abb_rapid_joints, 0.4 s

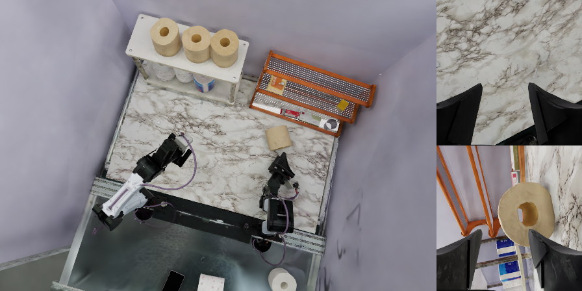R joints 9 99 10 78 30 101, 366 -298 93, 92 -35 -17, -12 15 -98, 68. L joints -28 65 68 -48 1 0, 262 167 227, 61 -34 -72, -48 -88 0, 67. Camera 98 -43 1522, 17 4 -98, 25 -97 0
T_ROB_R: MoveAbsJ [9.2,98.9,10.2,78.3,30.0,100.5], vmax, fine, tool0;
T_ROB_R: g_MoveTo 68.5;
T_ROB_L: MoveAbsJ [-28.2,65.2,68.0,-48.5,0.7,0.3], vmax, fine, tool0;
T_ROB_L: g_MoveTo 66.5;

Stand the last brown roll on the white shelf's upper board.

T_ROB_R: MoveAbsJ [8.6,98.9,10.6,78.8,29.1,100.6], vmax, fine, tool0;
T_ROB_R: g_MoveTo 67.5;
T_ROB_L: MoveAbsJ [-28.2,65.1,68.1,-48.2,0.7,0.3], vmax, fine, tool0;
T_ROB_L: g_MoveTo 67.1;
